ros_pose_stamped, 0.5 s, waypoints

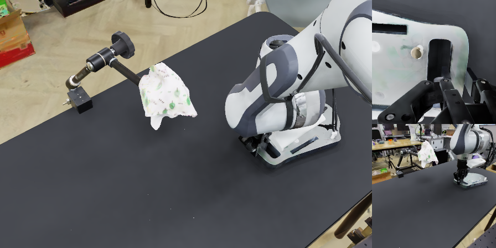R 468 -150 40, -4 1 -100, -7 100 2, 22. Camera 88 295 883, 51 -31 -80, -52 -86 0
pose: {position: {x: 0.4683, y: -0.1496, z: 0.0395}, orientation: {x: 0.037, y: -0.999, z: -0.008, w: 0.018}}
gripper: {position: 0.0220}

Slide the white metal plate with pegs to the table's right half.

pose: {position: {x: 0.5198, y: -0.1922, z: 0.0395}, orientation: {x: 0.046, y: -0.999, z: 0.000, w: 0.001}}
gripper: {position: 0.0001}
